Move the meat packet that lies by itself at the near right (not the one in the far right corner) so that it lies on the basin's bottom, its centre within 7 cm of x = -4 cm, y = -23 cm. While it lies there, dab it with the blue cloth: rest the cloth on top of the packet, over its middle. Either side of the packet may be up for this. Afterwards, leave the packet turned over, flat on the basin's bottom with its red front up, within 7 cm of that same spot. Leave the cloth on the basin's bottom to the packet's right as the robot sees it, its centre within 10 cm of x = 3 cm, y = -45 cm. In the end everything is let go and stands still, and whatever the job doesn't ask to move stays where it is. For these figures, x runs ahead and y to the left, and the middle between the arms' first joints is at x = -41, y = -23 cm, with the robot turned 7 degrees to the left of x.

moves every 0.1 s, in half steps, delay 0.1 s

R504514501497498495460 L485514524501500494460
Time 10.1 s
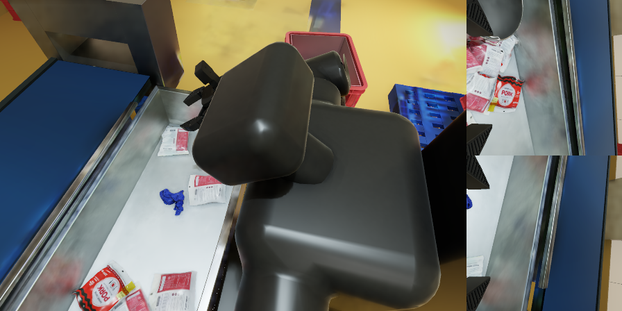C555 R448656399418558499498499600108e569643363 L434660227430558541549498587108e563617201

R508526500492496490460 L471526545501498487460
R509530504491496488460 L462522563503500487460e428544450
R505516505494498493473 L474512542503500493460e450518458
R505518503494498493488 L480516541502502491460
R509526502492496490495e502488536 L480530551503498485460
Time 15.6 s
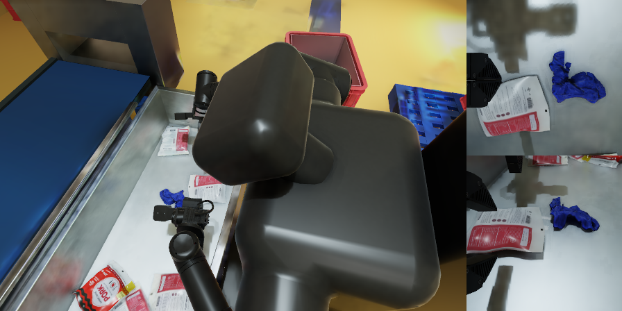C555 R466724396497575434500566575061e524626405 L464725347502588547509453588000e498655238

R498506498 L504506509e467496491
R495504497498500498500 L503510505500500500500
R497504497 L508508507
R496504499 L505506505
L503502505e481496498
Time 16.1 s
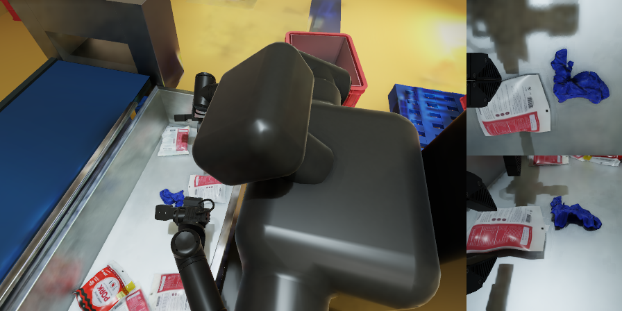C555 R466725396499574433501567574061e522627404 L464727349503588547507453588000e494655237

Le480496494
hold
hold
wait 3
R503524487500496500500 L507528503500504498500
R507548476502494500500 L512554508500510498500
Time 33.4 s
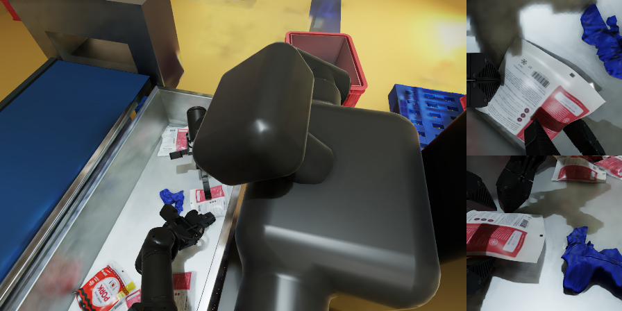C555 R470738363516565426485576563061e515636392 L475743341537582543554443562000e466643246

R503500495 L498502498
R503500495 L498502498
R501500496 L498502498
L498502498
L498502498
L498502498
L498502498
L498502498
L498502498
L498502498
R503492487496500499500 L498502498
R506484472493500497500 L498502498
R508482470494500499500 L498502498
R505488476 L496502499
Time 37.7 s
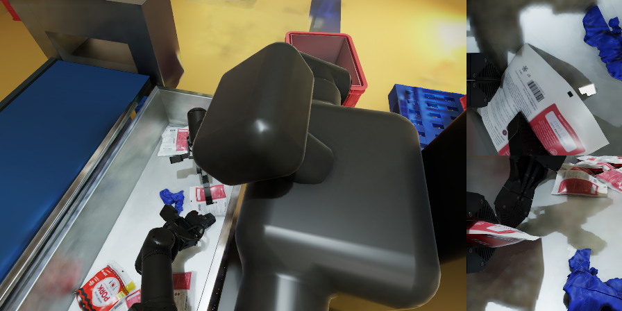C555 R472734355517562423486579560025e519636393 L476743340537583542554444562000e466643246

R500498502 L497500505
L497498505
L497498505
L497498505
L497496505
L497498505
L497498505
L498498502
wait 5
R496484501500502500490 L492478481
R493470504500504500490 L487456460
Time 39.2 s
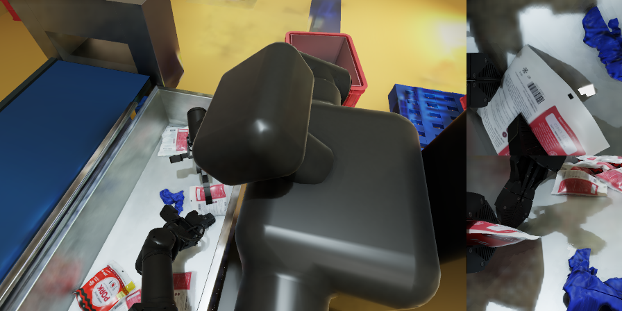C555 R472733355517562423487579560025e520636394 L475743340537583542554444563000e466643244

R491468506500506500490 L488452452
R481454498502518502490 L483444440
R472436484503530503490 L468436427
R458428466502534508490 L450434419
R449434452502534508490 L450432421
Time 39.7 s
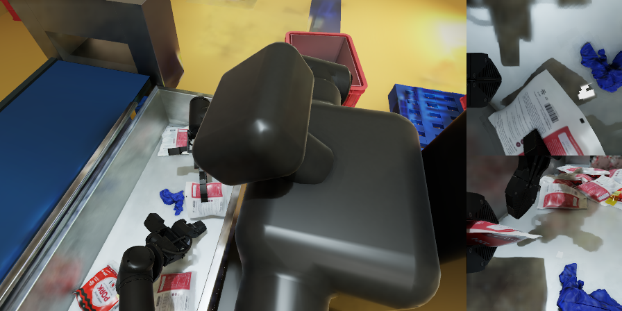C555 R468721351505562422496578562024e528637394 L467728326536583543554444563000e462640227

R449450445500526508490 L461444431
R453464455498520511490 L467456442e496482454
R455472461500516508490 L474460446e500484461
R471484478501512504490 L486474462
R470488476501510506490 L483476461
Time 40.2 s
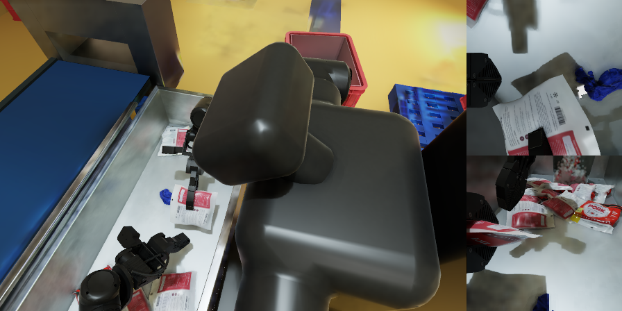C555 R457710338486561422503579562024e534644383 L456715311536583543554444563000e458633213

R462490465504510507490 L482468453
R455482450502512508490 L467462444
R469488470501508504490 L482474463
R486494491504490518490 L484476463
R493502508511476532490e527458590 L484468452
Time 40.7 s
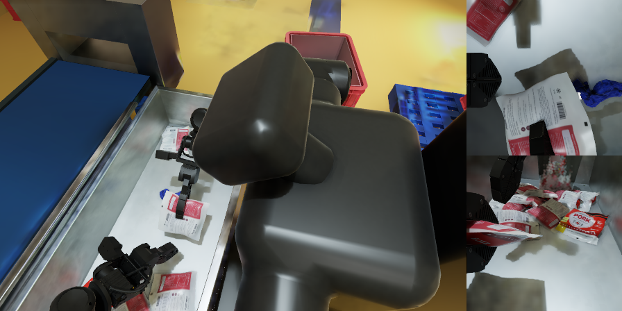C555 R449707329478561424501578562024e534647377 L449707301536583543554444563000e456628206

R504508509516468537490e528452592 L469462443
R514514507513478524490 L482474463
R507508503513474530490 L481474461
R499504504516464546490 L481468451
R503504505520456553490 L467462444
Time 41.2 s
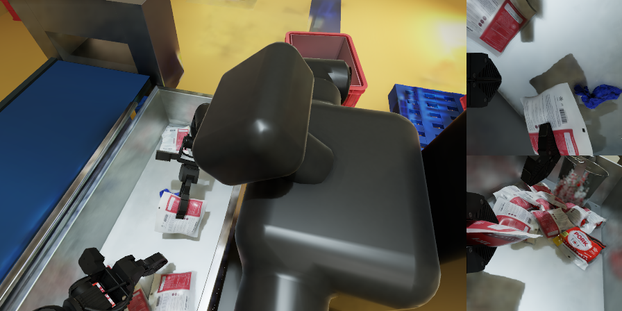C555 R448707330477561424462566564024e539639392 L443699291536583543554444562000e455621200

R507506503513470534490 L482474463e489464478
R507506503513472534490 L481476461e489460478
R497502505516464548490 L481472449
R501502504517458552490 L471466439
R503504503511472534490 L479476459
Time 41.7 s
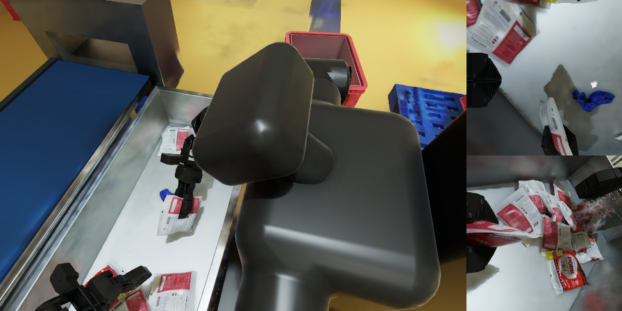C555 R449707330477561424421534551024e542632400 L435690280536582543554443562000e453612194

R499504506511472534490 L479476459
R495502507516462548490 L479470451e494458481
R495502507518458554490 L467464442e493448477
R493500508511474534490 L479478458
R493502508514462548490 L497494478
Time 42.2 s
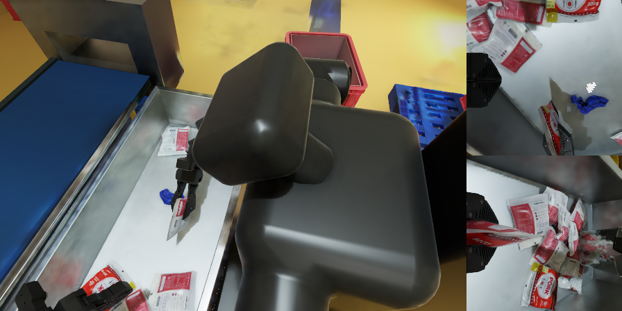C555 R450708330478561424403497525024e541631402 L427682270536583544555444562000e452604191

R491498506523440577490e471512490 L508504490
R491500506526434584490e457512489 L510506492
R487498505524434585490 L509506492e497478495
R485494507521438579490 L509506492e494474493
R487492505520442573490 L510504488
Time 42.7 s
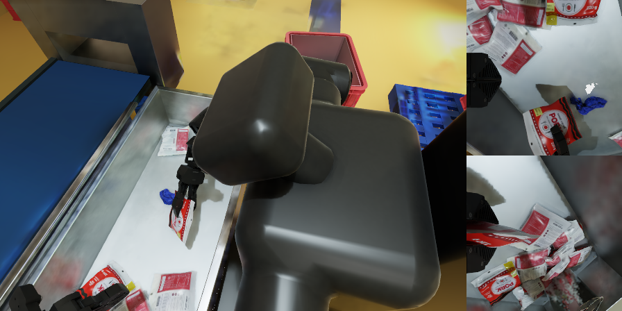C555 R451709330478562425429437468024e532633400 L427681269536583543554444562000e451602190

R471510488515462550490 L507502496
R454526469505482525490 L503502497
R464524465501492514490
R469530470503494512490 Le495478497
R465542471503492514490 Le495476497
